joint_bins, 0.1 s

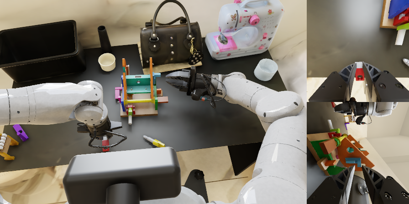R joints -21 -54 -35 -42 -37 -48 -69, 532 -128 139, 26 96 -3, 10 1 100, 20. L joints -3 -51 32 -108 -164 15 60, 342 129 43, 0 1 -100, 6 -100 -1, 23. Camera 0 -27 856, 51 -4 -86, -7 -100 0

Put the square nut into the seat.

128 128 128 128 128 128 128 56 128 128 128 128 128 128 128 0
